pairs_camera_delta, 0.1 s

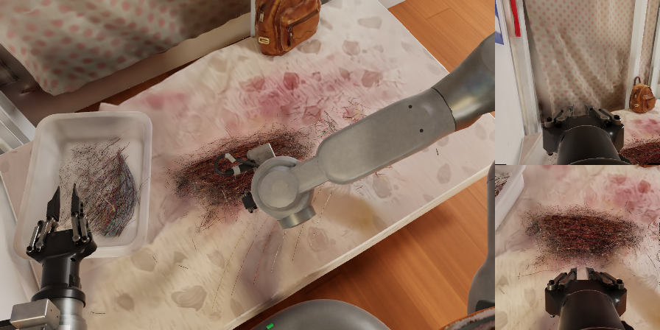R 24 70 913, -10 12 99, 91 -40 14, 19. L -291 42 668, -20 -79 59, 98 -18 9, 24. Camera 934, 0 -44 -90

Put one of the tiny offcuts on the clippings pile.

R: position x=-56 y=+34 z=-16 rotation rx=-0.4 ry=-2.4 rz=-1.6 grip=+1 | L: position x=+0 y=+0 z=+0 rotation rx=+0.0 ry=+0.1 rz=+0.0 grip=+1
